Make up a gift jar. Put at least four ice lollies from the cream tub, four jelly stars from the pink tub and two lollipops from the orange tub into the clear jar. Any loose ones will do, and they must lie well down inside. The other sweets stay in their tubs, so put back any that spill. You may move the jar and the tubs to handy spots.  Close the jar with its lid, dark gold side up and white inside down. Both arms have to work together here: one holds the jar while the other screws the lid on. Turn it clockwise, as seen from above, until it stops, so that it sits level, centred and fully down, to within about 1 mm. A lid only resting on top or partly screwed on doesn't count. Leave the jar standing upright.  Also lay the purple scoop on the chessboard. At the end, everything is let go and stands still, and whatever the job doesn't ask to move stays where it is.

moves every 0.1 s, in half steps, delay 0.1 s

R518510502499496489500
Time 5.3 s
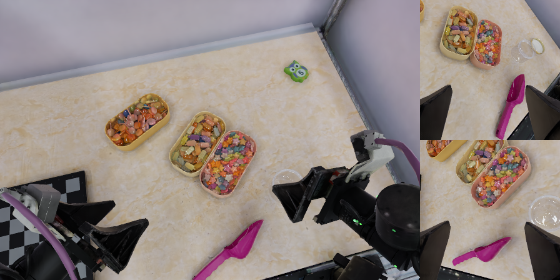C568 R540625278454551573587544524086 L464620265555529578579453461086

R534518502497492481500
R575540504490482456500
R608554506487472437500
R627562502484460422500
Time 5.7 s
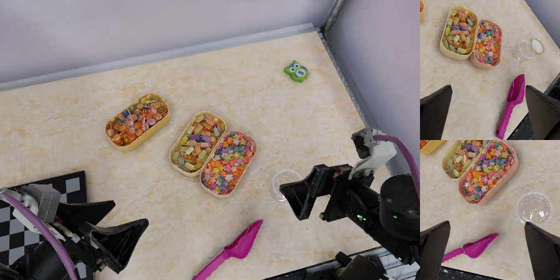C568 R547630280460558571591535523086 L464620265555529578579453461086

R627558494483448418500
R580532487490450442500
R538508487498458465500
R506486491506470485500
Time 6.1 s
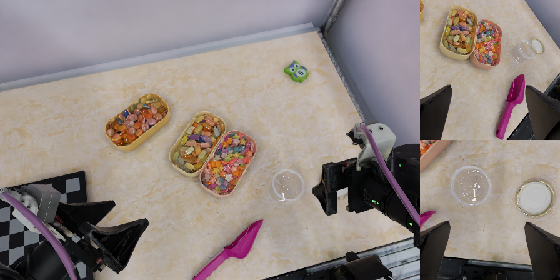C568 R566641281477578558595505531086 L464620265555529578579453461086

R497478497508480494500
R496476499509488498500
R496474501508492500500
R496476501508496502500
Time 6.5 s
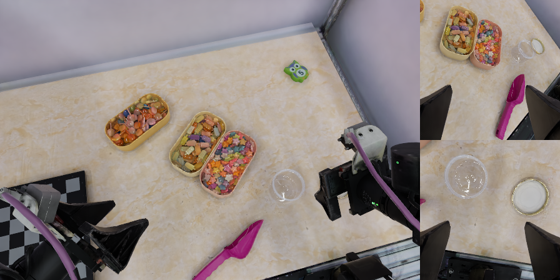C568 R566642280475580555592501540086 L464620265555529578579453461086

R498484501
R498494500
hold
hold
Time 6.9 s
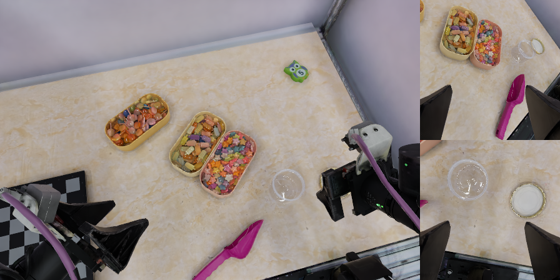C568 R566639280474578557591500541086 L464620265555529578579453461086

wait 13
L519508507499504504460
L535516515498506508460
L579536532498514518460
L610546546500520527482
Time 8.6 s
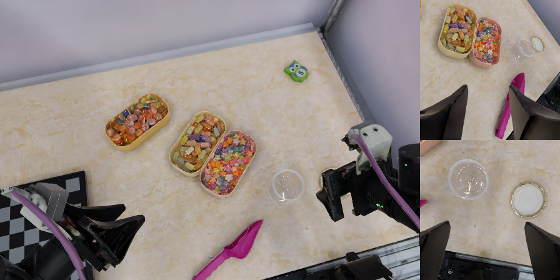C568 R566639280474578557591500541086 L467623265557532576579454460045

L629550563504522532487
L630536575510520533500
L628514583520518530500
L633496586524520527500
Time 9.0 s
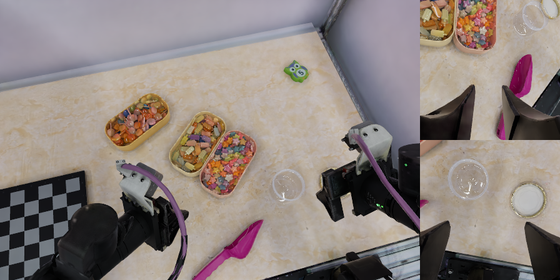C568 R566639280474578557591500541086 L488641270560552561580464452031

L639500586523522524500
L642510582519522525500
L643520579516524527500
L642524574514526528500
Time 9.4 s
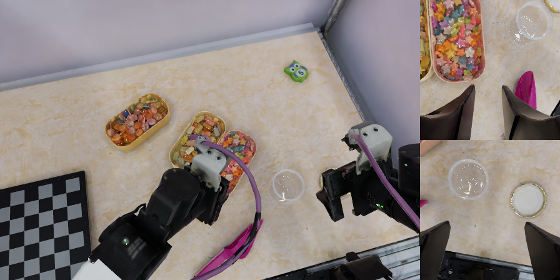C568 R566639280474578557591500541086 L510648281559559555577478440031

L640530567509526531500
L637538561504526532500
L635546554502528535500
L632554549499528537500
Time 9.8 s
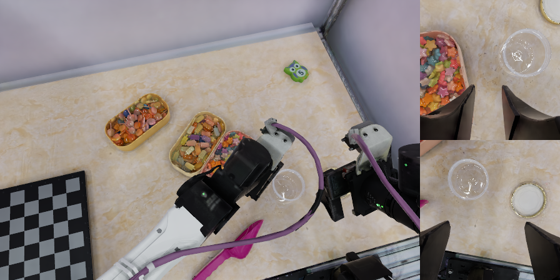C568 R566639280474578557591500541086 L534655293558566548570490430031

L582538526499520529500
L530524503497512520500
L486506482496506516500
L487476495501502506500
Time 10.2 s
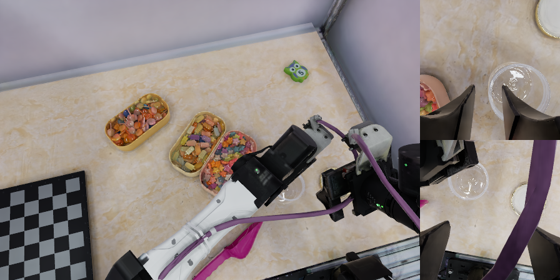C568 R566639280474578557591500541086 L548665297553574541563497423031

L496466501
L501462504505502497500
L504466507507502496500
L503474505505500495500
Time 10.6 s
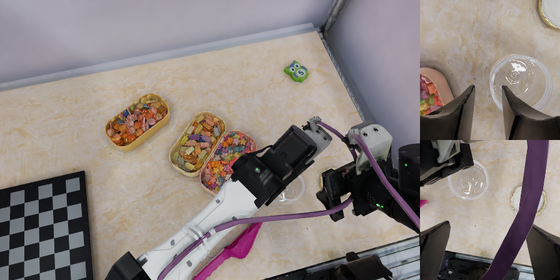C568 R566639280474578557591500541086 L547665297551576540563499422031

L501480502
L501482502
L501482502
L502482500
L502482500
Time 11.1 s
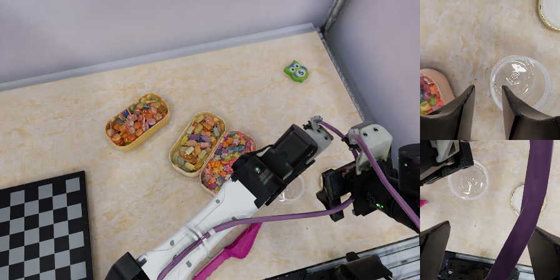C568 R566639280474578557591500541086 L547664297551575541563499422031

L502486500
L501496502
L501506502
L500512500
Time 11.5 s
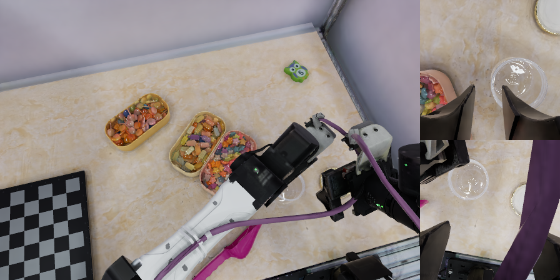C568 R566639280474578557591500541086 L547660297553574542563500422031

L500514498
L500514498
L499514498
L498514500
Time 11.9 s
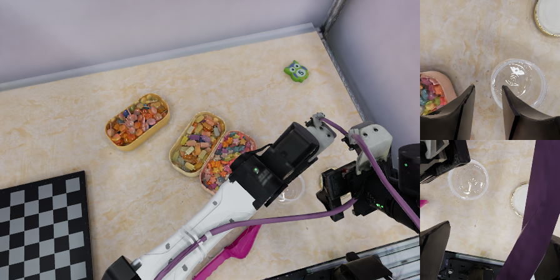C568 R566639280474578557591500541086 L548660297553573543563500422031

L498514500
L499510498
L499510498
L499510498
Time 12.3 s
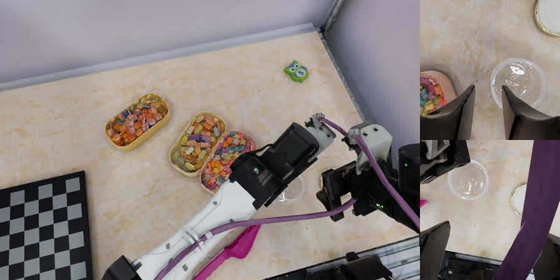C568 R566639280474578557591500541086 L547661297553573542563500422031

L500508500
L500506500
L500506500
L500504500
L500504500
L500506500
L500504500
L500504500
L500504500
L500504500
L500504500
L502504499
hold
hold
L500504502
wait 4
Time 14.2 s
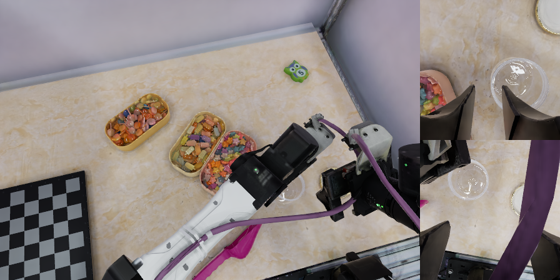C568 R566639280474578557591500541086 L547661297553574542563499422031

hold
L500496500
L500494500
L500494500
L500494500
L500496500
L500496500
L500496500
L500496500
L500496500
L500496500
L500496500
L500496500
L500496500
L500496500
L500496500
L500496500
L502512492
L503528488
L501530488
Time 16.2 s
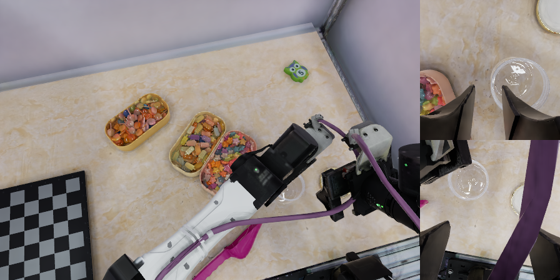C568 R566639280474578557591500541086 L547663297552574542563499422031

L500530490
L507514496
L511506499506500493500
L509506498505500495500
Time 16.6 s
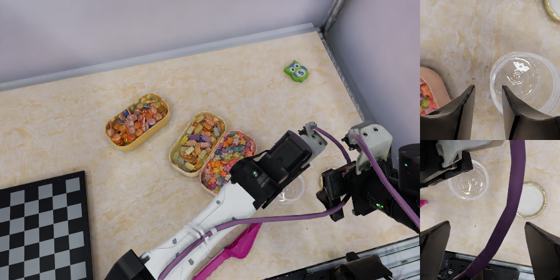C568 R566639280474578557591500541086 L546670296551576540563499422031

L507504498505500495500
L507504498505500495500
L505508495
L505508495
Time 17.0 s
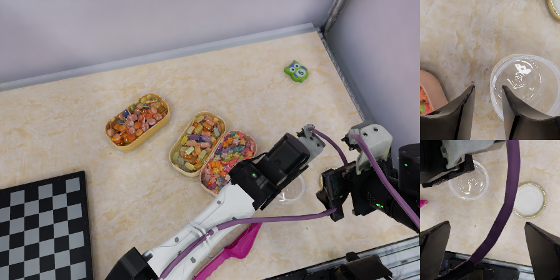C568 R566639280474578557591500541086 L546673296551576541563499422031

L505504495
L505498495
L503496495
L504494493
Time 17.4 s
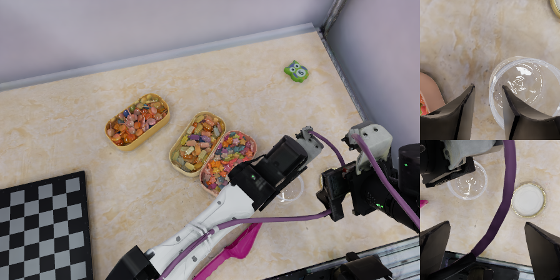C568 R566639280474578557591500541086 L547675296552575541563499422031

L504494493
L502494492
L502494492
L502492492500500498469
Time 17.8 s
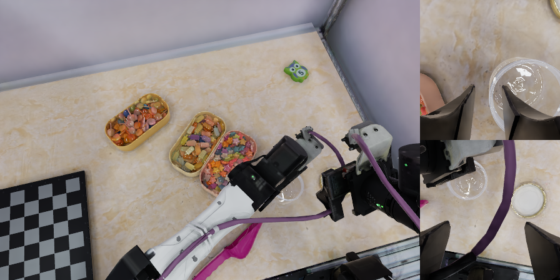C568 R566639280474578557591500541086 L547675296552575541563499422031

L503486497502500499469
L502480500503500497482
L500484502500500498494
L500488502500500498494
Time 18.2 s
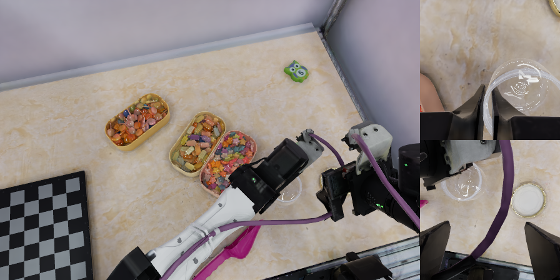C568 R566639280474578557591500541086 L547675295552575542563500422007

L501494502500500498494
hold
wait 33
L500484500
L500468500
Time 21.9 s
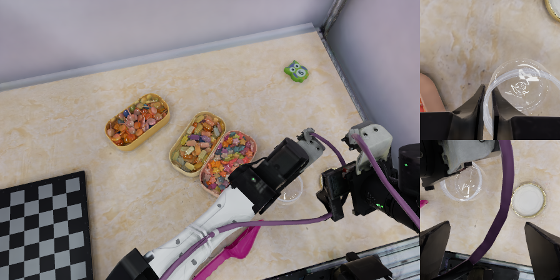C568 R566639280474578557591500541086 L547674295553574542563500422007

L499440498
L493426494
L488428489494500507494
L483442486494500509494
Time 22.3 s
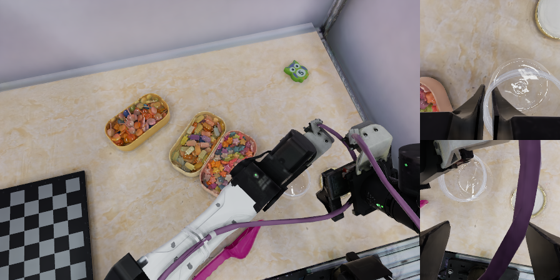C568 R566639280474578557591500541086 L550663298555571544563500422007

L478468482491500512494
L445506474488494516494
L417524469486490515494
L411532470488488514494
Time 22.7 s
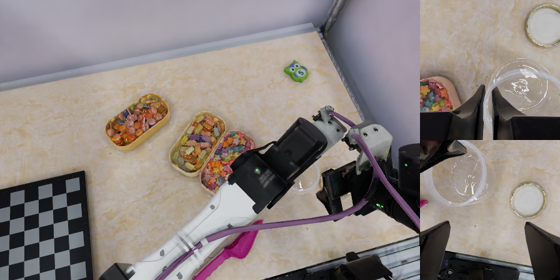C568 R566639280474578557591500541086 L548653297556570545563500422007

L404512480494486507494
L406496497502482500494
L405502499502482500494
L402508498501480502494
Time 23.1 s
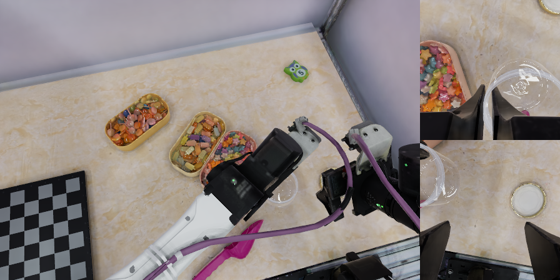C568 R566639280474578557591500541086 L535654291551574544566498425007

L402514496501480502494
L402522495501480504494
L399522492501480504494
L399520494501480504494
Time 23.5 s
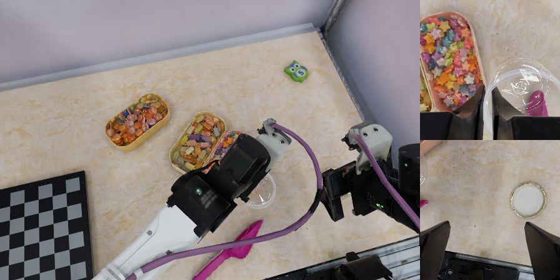C568 R566639280474578557591500541086 L522653289549573547572498430007

L401520492501480504494
L399522492501480506494
L397524491501480506494
L400528488498480508494
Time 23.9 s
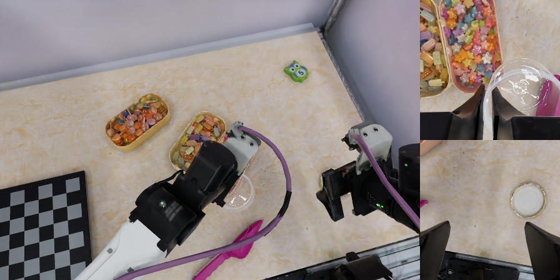C568 R566639280474578557591500541086 L508651287546572552577498436007

L396530487496480507494
L394530486496482507494
L397534485496482507494
L398536481496484509494
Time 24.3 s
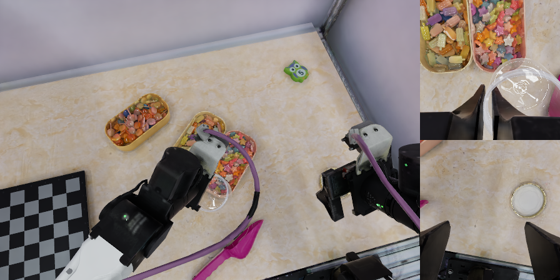C568 R566639280474578557591500541086 L494650286541572557582498444007

L400536479496486509494
L404538478494488509494
L403544476494488509494
L405552475492488506494
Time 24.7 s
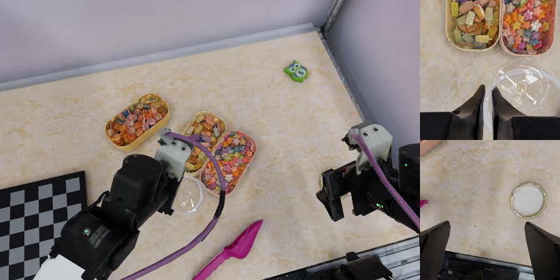C568 R566639280474578557591500541086 L480650284535571561588499452007

L414558473492492506494
L437578478490496506494
L461590484492500506494
L481590487492502506494
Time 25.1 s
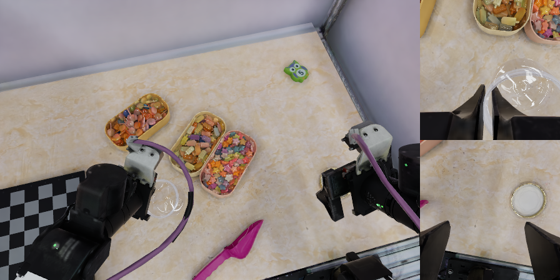C568 R566639280474578557591500541086 L468654282530571564591499458007

L488588489492504506494
L491578494493502504494
L491578496492502506494
L490580491490502506494
